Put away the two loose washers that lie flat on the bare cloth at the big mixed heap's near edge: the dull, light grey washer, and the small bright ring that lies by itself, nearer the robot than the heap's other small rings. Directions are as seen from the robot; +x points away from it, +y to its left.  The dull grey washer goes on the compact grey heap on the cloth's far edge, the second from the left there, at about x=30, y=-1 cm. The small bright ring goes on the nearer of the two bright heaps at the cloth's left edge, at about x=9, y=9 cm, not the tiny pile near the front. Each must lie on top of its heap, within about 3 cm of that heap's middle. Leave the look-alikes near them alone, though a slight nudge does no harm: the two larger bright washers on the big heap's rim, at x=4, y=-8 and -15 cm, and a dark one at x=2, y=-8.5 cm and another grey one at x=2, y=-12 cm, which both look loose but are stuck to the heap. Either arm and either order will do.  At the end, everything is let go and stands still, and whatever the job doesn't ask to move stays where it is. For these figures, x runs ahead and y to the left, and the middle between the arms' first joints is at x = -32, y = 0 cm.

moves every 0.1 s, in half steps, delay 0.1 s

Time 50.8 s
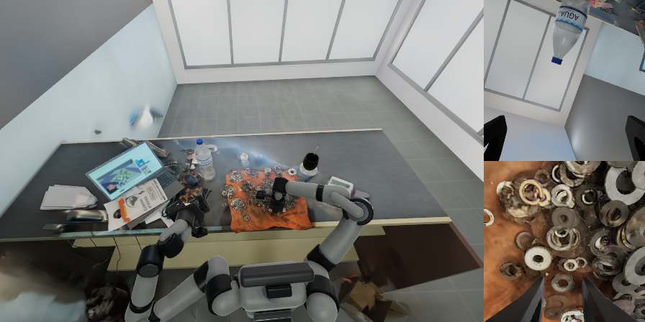C551 R541741364500600500535500594029e597659321 L452660338493535594408533481089e420708250

R502510500e498494500
R502506500e498492498
R502506500
R502506500
R502506500
R502506500
R502506500
R502506500
R502506500
R502506500
R502506500
R502506500
R502506500
R502506500
R502506500
R502506500500500500483
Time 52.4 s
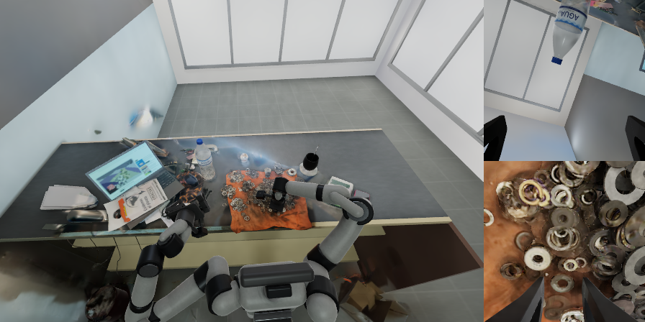C551 R541741364499600500535500594029e597658321 L452660338493535594408533481089e420708250

R502506500500500500483
R500506496500500500491
R500506496
R502506498
R500506496
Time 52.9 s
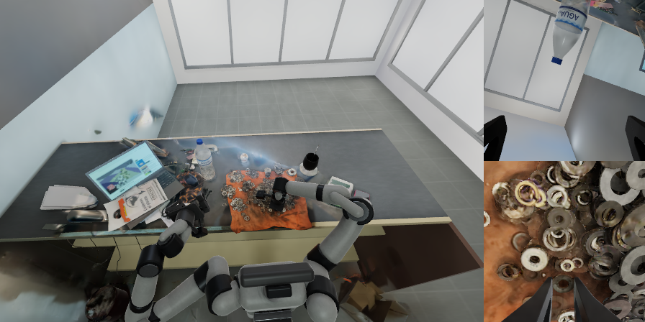C551 R541741364499600501535499594016e597658321 L452660338493535594408533481089e420708250

R500496496498500500507
R500486496
R502466498498500500490
R500450498
R502460502
R498480502
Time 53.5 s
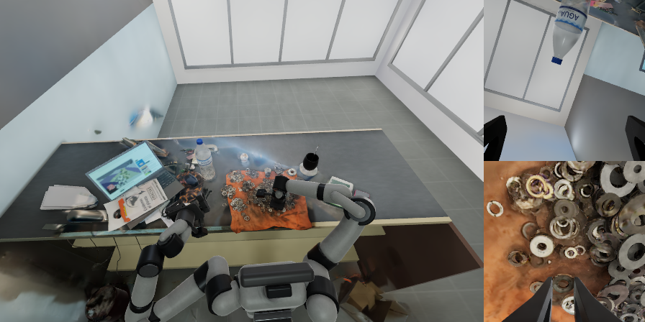C551 R541737364500600500535500594016e597655319 L452660338493535594408533481089e420708250

R498492500
R498494500
R500494500
R500494500
R500494500
R500496500
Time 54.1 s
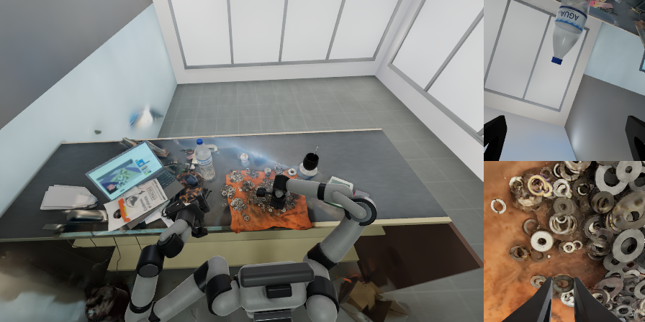C551 R541735364500600500534500594016e597654319 L452660338493535594408533481089e420708250

hold
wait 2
R493478512504494500490
R488458525508486501490
R474448550518466499490
R463452569526450498490
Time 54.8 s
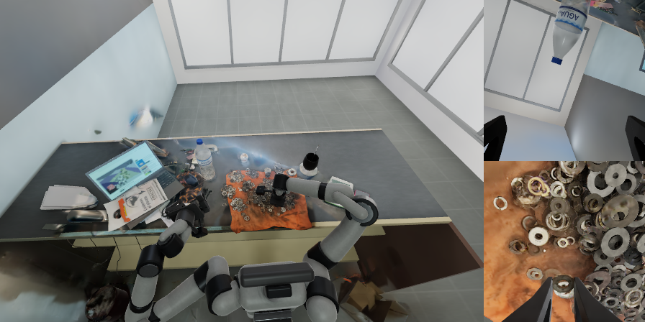C551 R540730367499600504527497596016e596652318 L452660338493535594408533481089e420708250

R460474575528446498490
R462494575528446496490
R462506575526446496490
R458506577526444498490e497524520
R460508579524446498490e502536524
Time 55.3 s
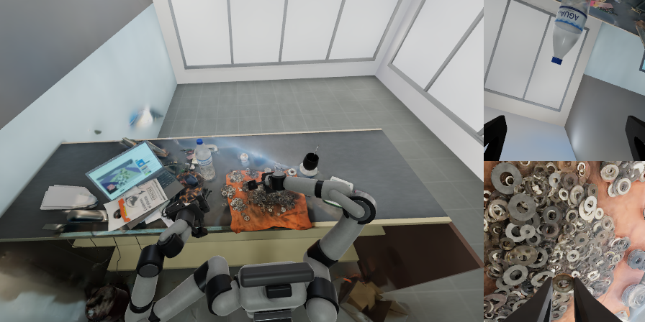C551 R529724388493595530479470593016e592648318 L452660338493535594408533481089e420708250

R460508579524446500490
R460508579526446498490
R460510581526446498490
R458512581526446500490e483552535
R458518579526446500490e479562539
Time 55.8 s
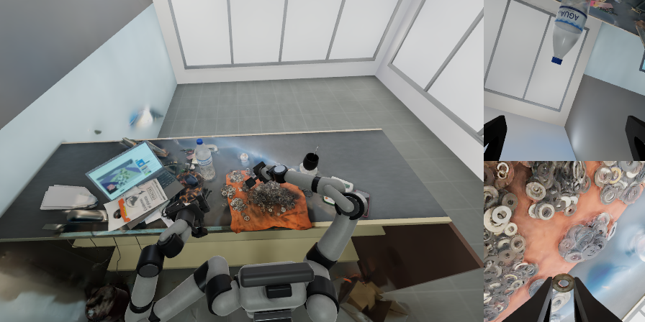C551 R519723408476587544438451562016e590656324 L452660338493535594408533481089e420708250

R465536564518462501490
R466546550510476501490
R478548530504488500490
R485542517
R489532507
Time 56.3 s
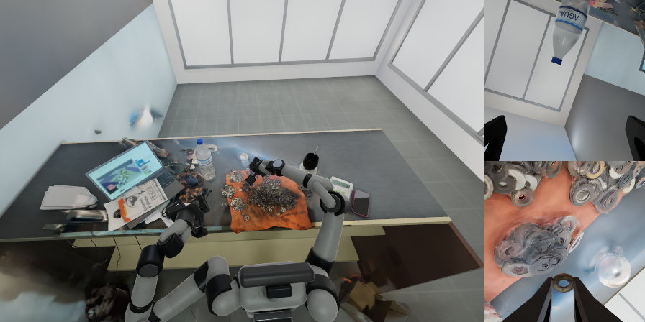C551 R512730422465580548426445539016e584668332 L452660338493535594408533481089e420708250

R498524506
R498518500498500500514
R498510498498498500514
R498502500500498500512
hold
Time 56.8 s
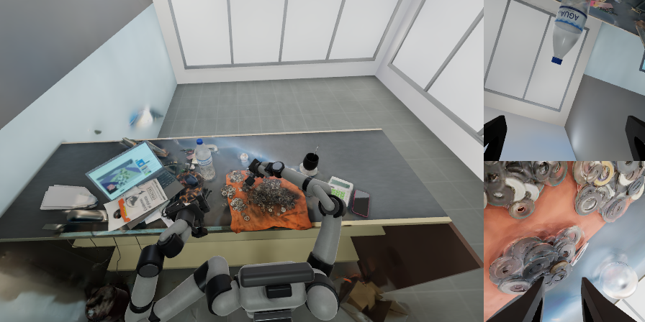C551 R511733424465580548426444539028e585675333 L452660338493535594408533481089e420708250

R496502498
hold
R498502498
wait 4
R501480492
R501460486
R514446443491490487500
R525440408482480477500e533420466
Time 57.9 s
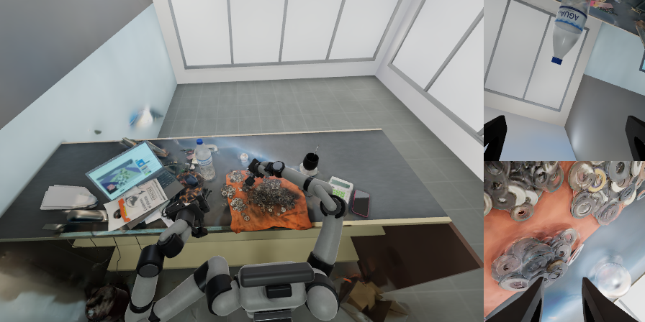C551 R511731420465582546424447538028e587673331 L452660338493535594408533481089e420708250

R527454382476474472495e535422460
R533472378476474470495
R534492370474474470500
R532494366474472470500
R530488368476472470500
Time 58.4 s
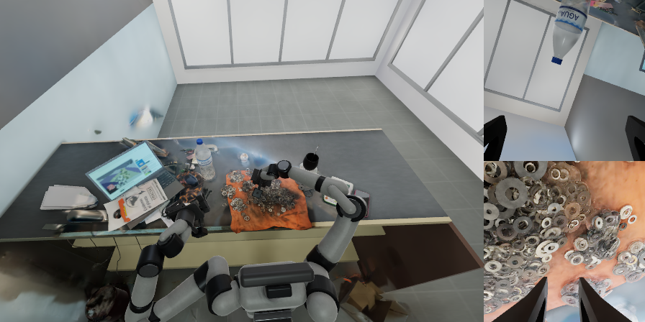C551 R518725389481596519406476526023e594660323 L452660338493535594408533481089e420708250

R527486372476472470500
R527510380482478477500
R524530385487486485500e538510475
R517546427492494493500e531526488
R510556471
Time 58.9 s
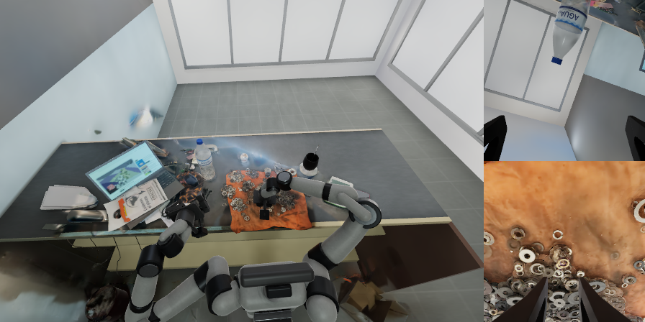C551 R524728359499600501400499507023e600656317 L452660338493535594408533481089e420708250

R504548496
R500540496
R500522500
R500510498
hold
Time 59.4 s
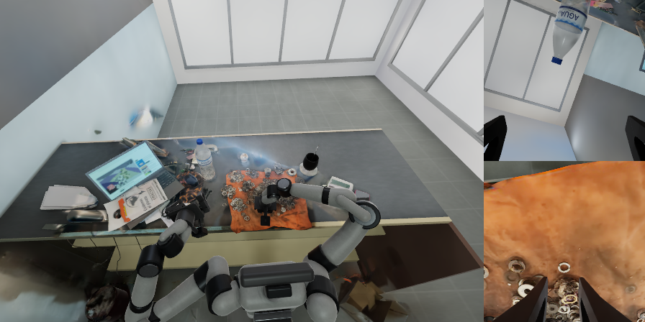C551 R525736357499600500400499508023e601660318 L452660338493535594408533481089e420708250

hold
hold
hold
hold
hold
hold
